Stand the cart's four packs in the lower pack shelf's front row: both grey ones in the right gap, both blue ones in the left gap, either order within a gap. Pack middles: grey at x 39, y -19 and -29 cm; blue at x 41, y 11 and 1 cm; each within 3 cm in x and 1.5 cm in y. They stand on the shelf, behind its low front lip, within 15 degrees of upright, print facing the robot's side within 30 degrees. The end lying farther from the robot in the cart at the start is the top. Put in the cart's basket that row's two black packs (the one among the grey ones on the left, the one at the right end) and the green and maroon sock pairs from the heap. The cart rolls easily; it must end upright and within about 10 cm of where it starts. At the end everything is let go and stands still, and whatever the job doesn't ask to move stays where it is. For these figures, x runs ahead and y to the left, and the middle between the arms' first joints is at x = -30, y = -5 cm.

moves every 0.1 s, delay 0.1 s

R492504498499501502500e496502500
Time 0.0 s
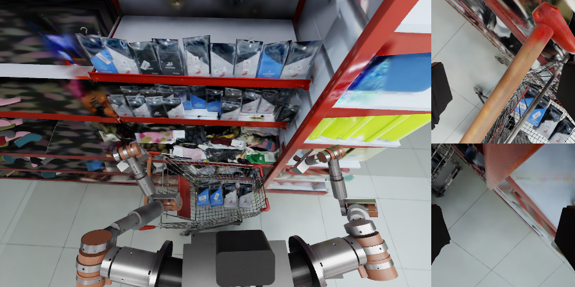C561 R616775361497597526574485566072e655749292 L391756358497596529576483563072e426745300

R471513492495503506500e486506502 L498500501
R444524483490505510500e474510504 L498500501
R421529473486506513500e463513506
R407528463483507513500e456513506
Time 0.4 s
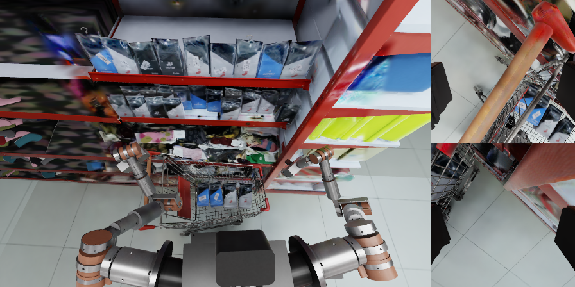C561 R600782355489598516579499561072e648752293 L391756358497596529576483563072e427745300

R401523456482506511500e452511507
R406515453483504509500e453508506
R419509454485503506500e458505505
R438504461489502503500e466503504
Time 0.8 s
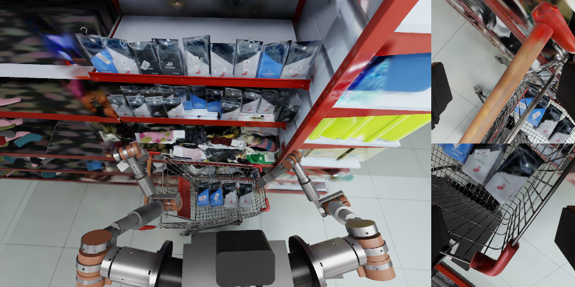C561 R558792331475596489583527549072e630756294 L391756359496596529576483563072e427745300

R463500476494501501500e479501503
R486499492e492500502
R498499501
R501499502
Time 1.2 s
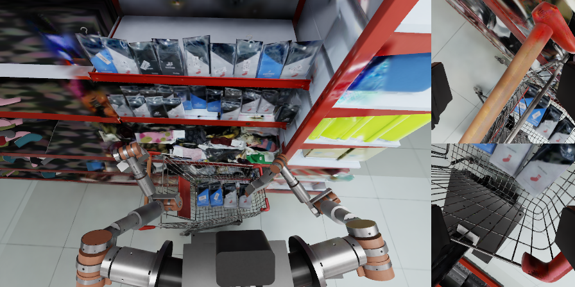C561 R548793324474595484583531547072e623757294 L391756359496596529576483563072e427745300

R500499502
R500498502
R500498502
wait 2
R494501499499501501500e498500501
R478504494497503502500e491499503
R458507488494506503500e482497506
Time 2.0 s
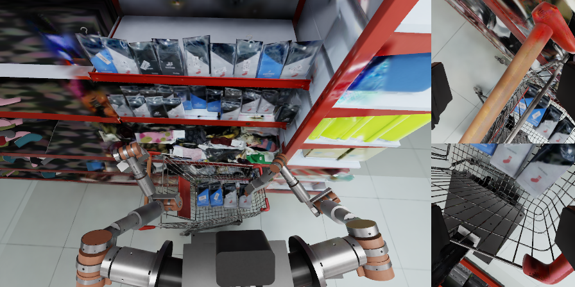C561 R546793324473595483583532545072e621757295 L391756359496596529576483563072e427745300

R441510482492509503500e474495510
R431513475490510502500e469493512
R428514469490511501500e465491512
R432516466491512499500e465489512
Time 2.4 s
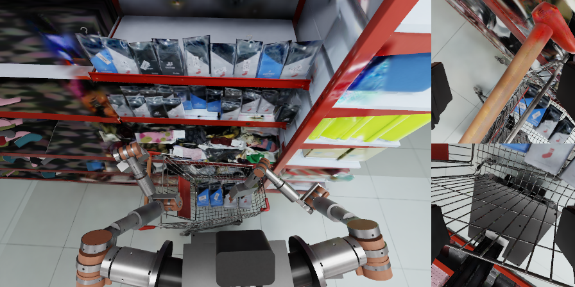C561 R517799313466591475588540524072e609754299 L391756359496596529576483563072e427745300

R440517466492511497500e466487512
R449518469493511496500e468486511
R460517475495510496500e474488509
R473514483498508497500e481490507
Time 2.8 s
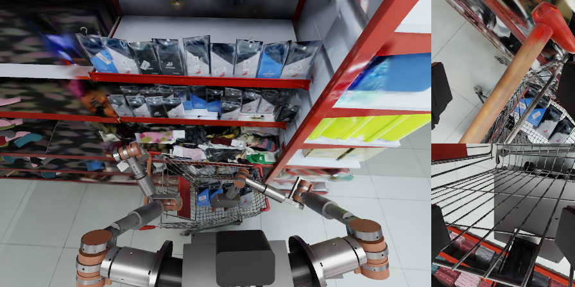C561 R496807299466590472593537504072e597749302 L391756359496596529576483563072e427745300

R485508491499504498500e489494504
R495503496e495497502
hold
hold
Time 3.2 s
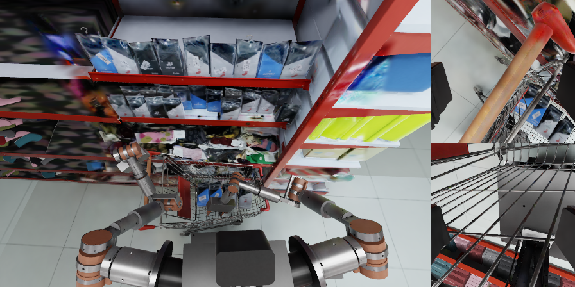C561 R492809297466590472594535500072e593747303 L391756359496596529576483563072e427745300

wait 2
R499500495
R498500489
R496500488
R495500488
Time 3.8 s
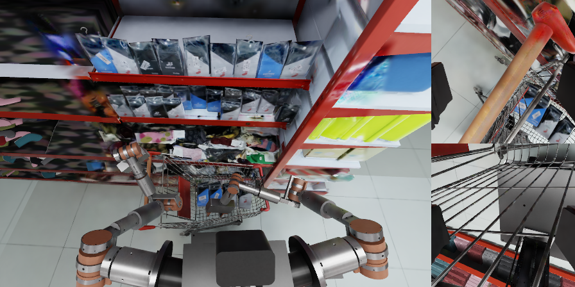C561 R491809295466590473594535501072e592748303 L391756359496596529576483563072e427745300

R493500487
R492500488
R492500488
R492500489
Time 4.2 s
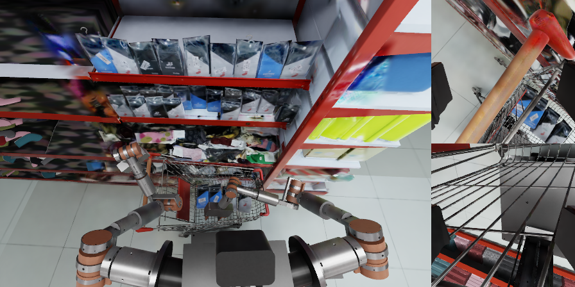C561 R489809289466590473594535501072e590748300 L391756359496596529576483563072e427745300

R492500488
R492500488
R493500488
R492500488
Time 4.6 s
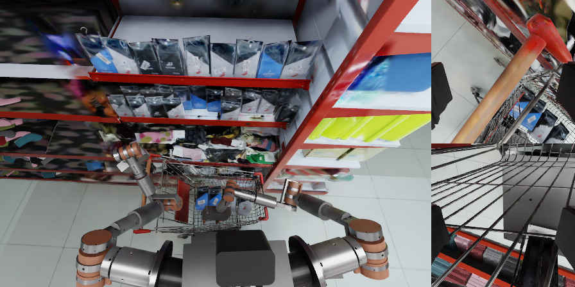C561 R485809285466590473594535501072e587749298 L391756359496596529576483563072e427745300

R492499488
R493499489
R495500493
R496500493
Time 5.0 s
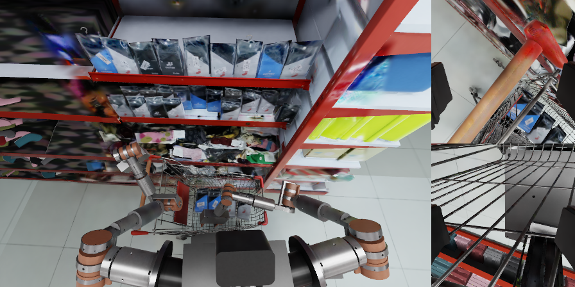C561 R483809280466590472594535500072e585749297 L391756359496596529576483563072e427745300

R496500492e497497502
R496500493e497497503
R497500493
R498500492
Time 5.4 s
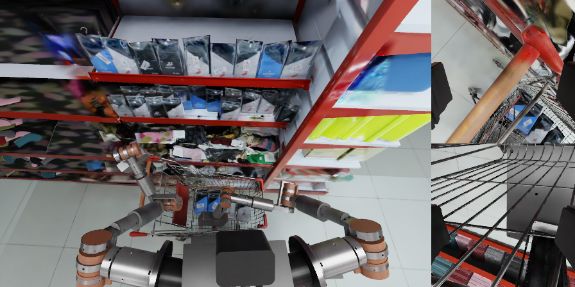C561 R481809278466590473594535500072e583748296 L391756359496596529576483563072e427745300

R498500493
R498500494
R499500494
R500500494
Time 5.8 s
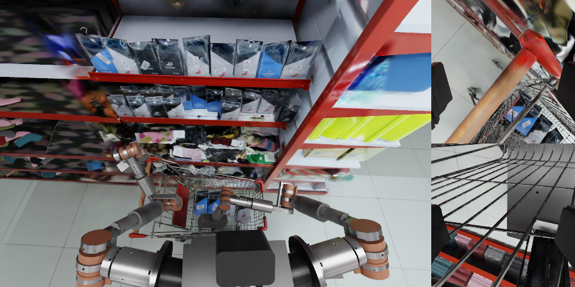C561 R481809275466590473594535500072e583749295 L391756359496596529576483563072e427745300

R501500495
R500500495
R500500495
R500500496
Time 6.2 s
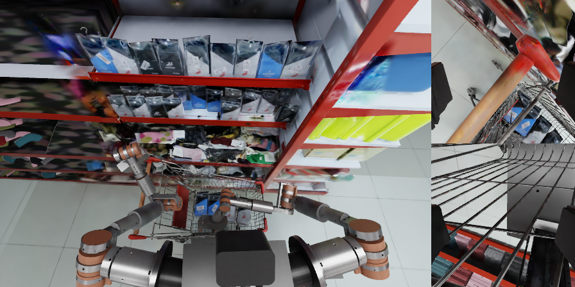C561 R481809274466590473594535501072e583749295 L391756359496596529576483563072e427745300

R500500497e501498504
R500500499e501497505
R501500501
R500499501
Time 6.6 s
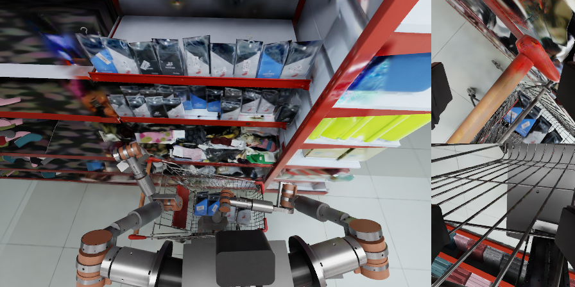C561 R481809273466590473593536501072e583748296 L391756359496596529576483563072e427745300

R500499501
R500499501
R500499502
R500499502
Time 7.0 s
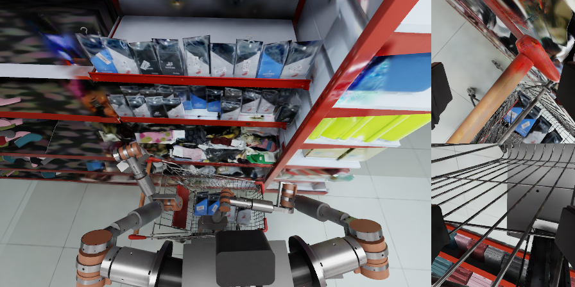C561 R481809274466590472594535500072e583748296 L391756359496596529576483563072e427745300

R500499502
R500499502
R500500502
R500500502
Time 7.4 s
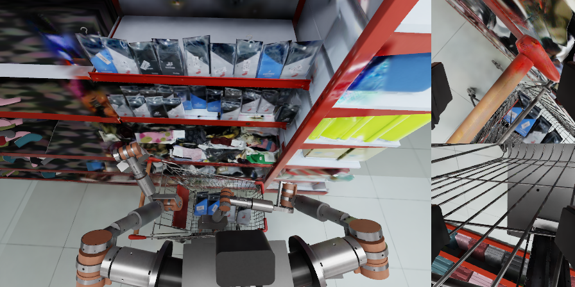C561 R481808274466590472594535500072e583748297 L391756359496596529576483563072e427745300

hold
hold
Re501497505
Re501497505
hold
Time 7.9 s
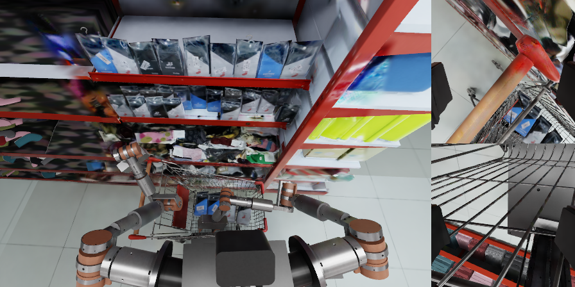C561 R481808274466590472594535500072e583747297 L391756359496596529576483563072e427745300

hold
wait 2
R504504504501501499500e503501500
R515516514504503496500e507505498
R530531525508505491500e514509495
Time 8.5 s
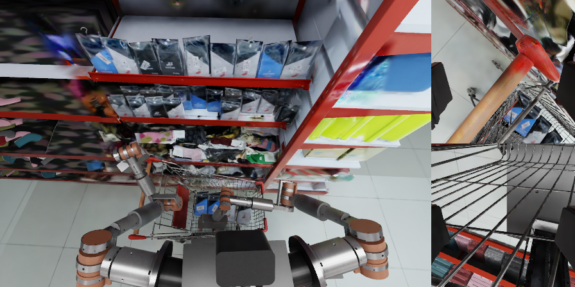C561 R483811277468592475594533499072e585748297 L391756359496596529576483563072e427745300

R546543533510507487500e519513491
R559549538512509485500e525515489
R571550541514510483500e528516487
R579547541515510481500e529516485
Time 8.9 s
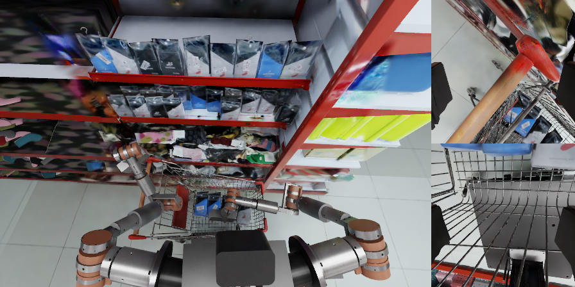C561 R507831295487599497599513492072e593754293 L391756359496596529576483563072e427745300

R581540538515510481500e528514484
R577532533513509483500e526512485
R569523526511507485500e523510487
R554515518509505488500e518507489
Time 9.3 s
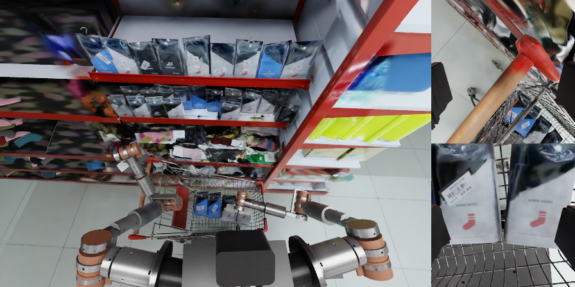C561 R539844311513597519597491479072e603758288 L391756359496596529576483563072e427745300

R532508510506503493500e511504493
R512503503502501498500e504501498
hold
hold
